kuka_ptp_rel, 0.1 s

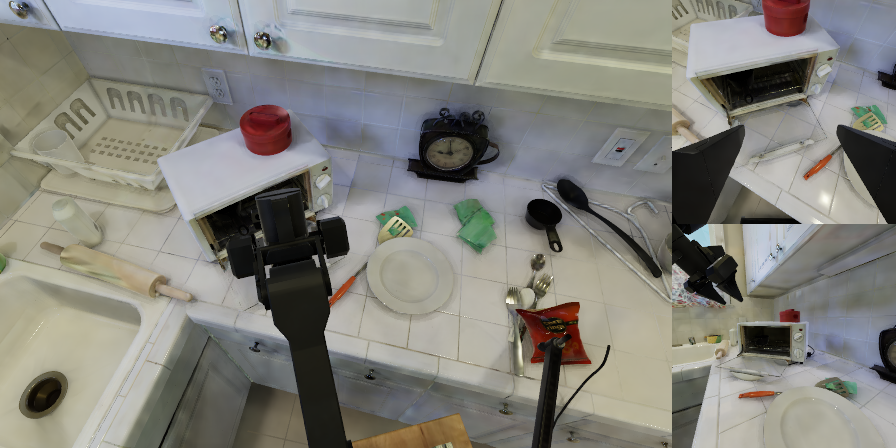R joints 1 80 103 -65 0 -1, 357 2 284, 75 1 -66, 2 -100 1, 86. Camera -7 -6 820, 56 -12 -82, -23 -97 -1

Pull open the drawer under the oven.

PTP_REL {A1 1.77, A2 0.29, A3 -1.00, A4 -0.12, A5 0.93, A6 -3.18}
